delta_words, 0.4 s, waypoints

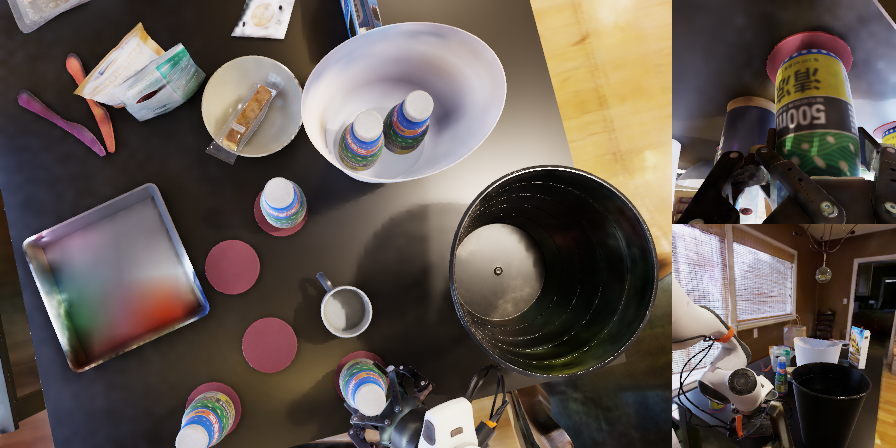R 77 1071 -167, -51 76 41, -63 0 -78, 67. Camera 1153, 3 100 8, 100 -3 0

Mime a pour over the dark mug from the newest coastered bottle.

R right 1 up 10 near 2 tipnear 1 tipright 1 close 40
